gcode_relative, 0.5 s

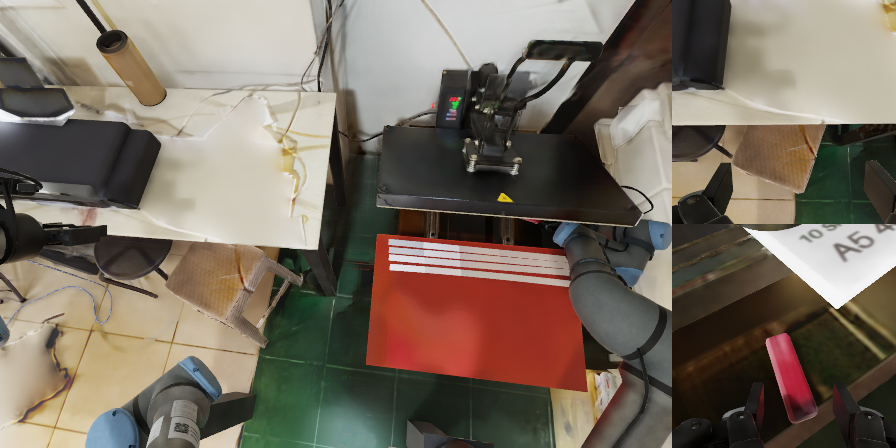R 744 -669 15, 38 60 -71, 83 -56 -2, 48. L 373 428 575, 46 -1 -89, 4 -100 3, 87. Camera 195 -122 1183, 36 12 -92, 14 -99 -7

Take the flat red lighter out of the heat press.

T1 G91 G1 X5.7 Y8.1 Z-14.5 A-1.9 B-0.6 C2.1 S8.2
